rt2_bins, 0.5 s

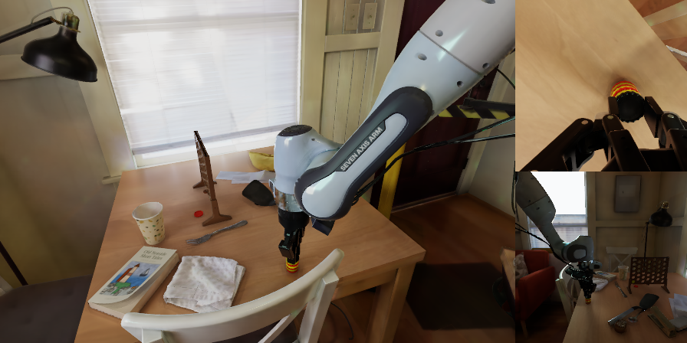R 601 16 52, 0 -1 -100, -1 100 -1, 31. Camera 422 516 584, 42 -78 -47, -89 -45 -6

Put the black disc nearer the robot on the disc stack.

0 128 128 128 128 129 128 121
